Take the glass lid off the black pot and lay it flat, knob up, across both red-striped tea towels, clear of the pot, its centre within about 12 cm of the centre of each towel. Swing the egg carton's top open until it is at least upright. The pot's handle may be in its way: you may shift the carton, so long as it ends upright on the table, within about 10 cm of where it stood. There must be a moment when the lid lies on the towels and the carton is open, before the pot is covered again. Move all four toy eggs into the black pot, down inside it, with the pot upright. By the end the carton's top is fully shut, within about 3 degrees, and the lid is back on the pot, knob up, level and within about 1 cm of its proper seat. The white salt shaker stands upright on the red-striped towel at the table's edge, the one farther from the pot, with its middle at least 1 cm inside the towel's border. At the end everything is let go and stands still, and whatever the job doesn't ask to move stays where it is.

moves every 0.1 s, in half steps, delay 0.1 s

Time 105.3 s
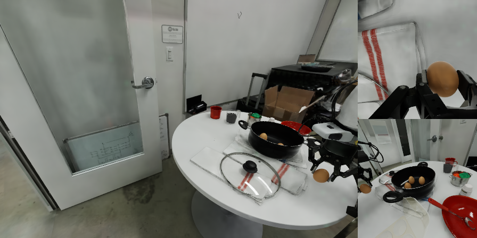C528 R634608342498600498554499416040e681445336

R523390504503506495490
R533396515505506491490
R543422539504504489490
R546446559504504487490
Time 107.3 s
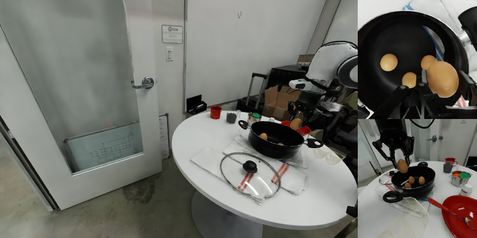C528 R643585400499600503535503406040e699443333

R486558571491502497490
R482580552491500497490
R480598528491498497490
R480610513491496497490
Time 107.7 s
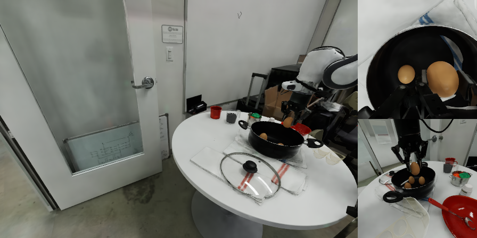C528 R644591411500600503533503406040e699450341

R479612506494498499490
R477606506
R475584506
R477570508
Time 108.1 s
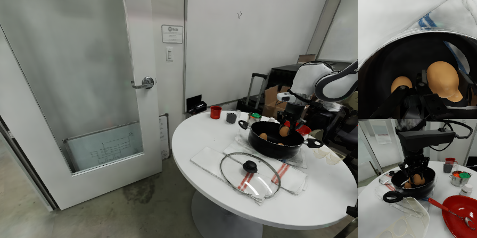C528 R644606411500600500535500406040e698459349

R477560508
R479552508
R479548506
R479538506
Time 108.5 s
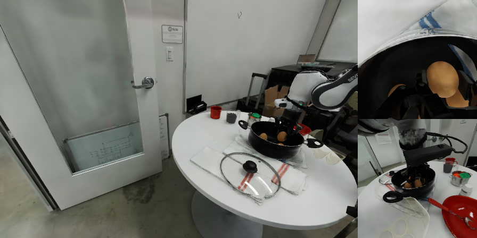C528 R644613411500600499535499406040e697465353

R479534506
R481532505
R480532503
R480534503
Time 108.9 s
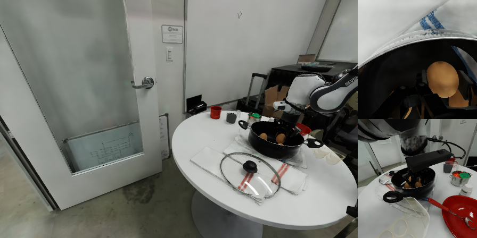C528 R644617412500600499535499406040e696467354

R480534501
R480530501
R482524503
R482518503
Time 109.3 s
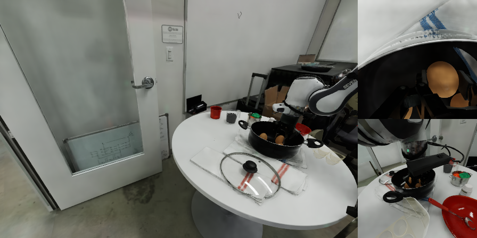C528 R644619412500600499535499406040e696469355

R482514503
R482512501
R482512501
R484512501
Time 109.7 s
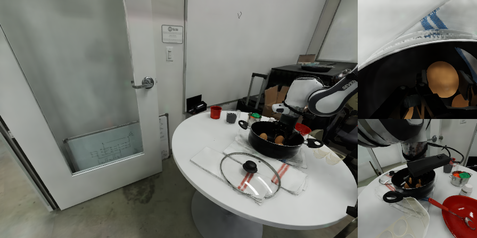C528 R643620412500600499534499406040e695470356

R488510502
R496506501
hold
hold
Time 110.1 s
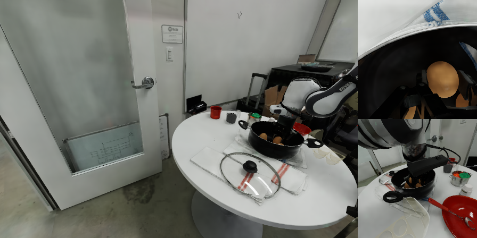C528 R641621412500600500534499406040e693471356

hold
R502500500500500500518
R502500500500500500518
R502500500500500500518
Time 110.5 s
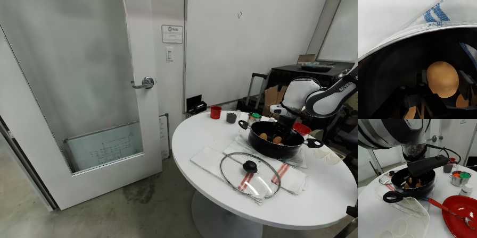C528 R641621412500600500534500406042e693471356

R502500500500500500513
R498498500500500500505
R498496500
R498496500
